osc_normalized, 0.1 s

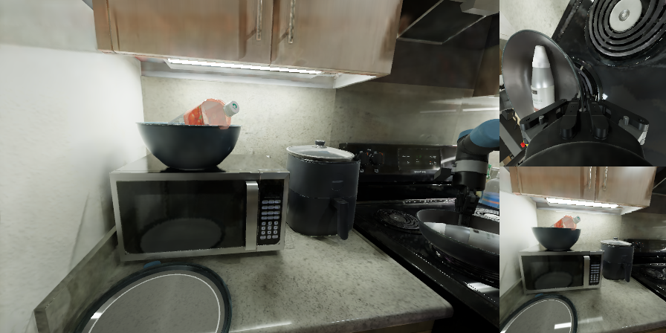R 414 -425 132, -20 35 -92, 45 -80 -40, 7. Camera 178 456 417, 88 -43 -22, -43 -90 3

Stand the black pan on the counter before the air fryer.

[0.002, 0.144, -0.001, -0.001, 0.000, -0.114, 1.00]
